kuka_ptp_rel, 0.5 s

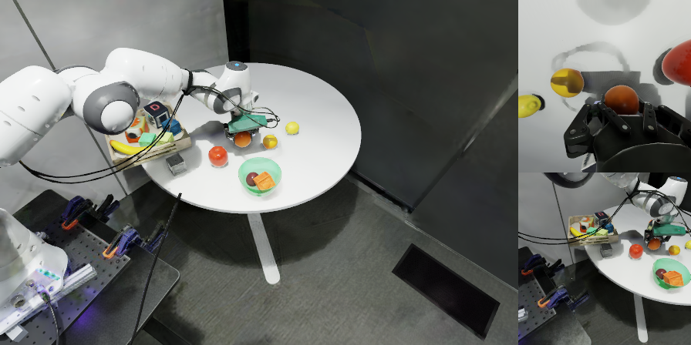R joints -11 69 -1 -59 4 131 -58, 763 -154 26, 6 2 -100, -69 72 -2, 69. Camera 23 -665 853, 57 33 -75, 50 -86 0

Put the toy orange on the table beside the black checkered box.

PTP_REL {A1 -0.64, A2 -0.15, A3 1.02, A4 -0.14, A5 -1.09, A6 -0.09, A7 0.36}
GRIP(28.9)
